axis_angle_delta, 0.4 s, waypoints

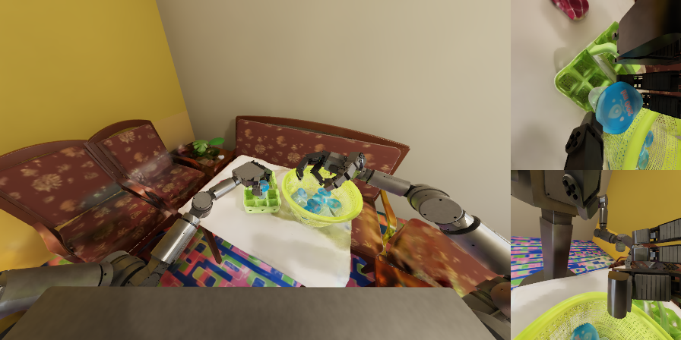R 401 -205 334, -61 71 -35, -79 -50 36, 71, tips -59 -52 145, -79 -133 144, -55 -152 142, -6 -90 64. L 534 -32 166, -11 -24 -96, 94 -33 -3, 43, tips -57 81 130, -66 140 126, -33 139 122, -11 105 32. Base. Camera 55 -2 664, 78 0 -63, 0 -100 1

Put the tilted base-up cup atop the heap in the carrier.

right rotation: -0.38 0.51 0.78 0.3; gripper: 7.4; thumb: 0.0 -0.1 0.0; index: 0.0 0.0 0.0; middle: 0.0 0.0 0.0; ring: 0.0 0.0 0.0
left position: 0.2 -0.2 -0.4; gripper: 3.5; thumb: 0.0 -0.2 0.1; index: 0.0 0.0 0.0; middle: -0.1 0.2 0.1; ring: 0.0 0.0 0.0
base: 0.0 0.0 0.0
